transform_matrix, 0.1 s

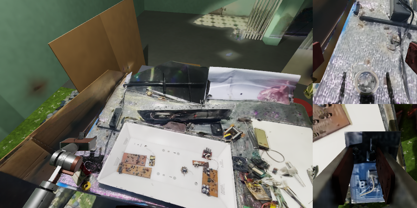R 91 -958 100, 0 0 -100, -60 -80 0, 23. L 557 412 114, 74 0 -68, -1 -100 -1, 84. Base. Camera 62 -2 922, 70 -1 -72, -1 -100 0
right matrix: 0.801 -0.598 0.004 0.091 -0.598 -0.801 -0.001 -0.958 0.004 -0.002 -1.000 0.100; gripper: 0.023
left matrix: 0.676 -0.007 0.737 0.557 -0.015 -1.000 0.004 0.412 0.737 -0.013 -0.676 0.114; gripper: 0.084
base: 0.000 0.000 0.000

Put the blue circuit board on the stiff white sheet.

right matrix: 0.803 -0.597 0.003 0.089 -0.597 -0.803 0.000 -0.958 0.002 -0.002 -1.000 0.097; gripper: 0.000
left matrix: 0.675 -0.008 0.738 0.557 -0.014 -1.000 0.002 0.412 0.738 -0.012 -0.675 0.114
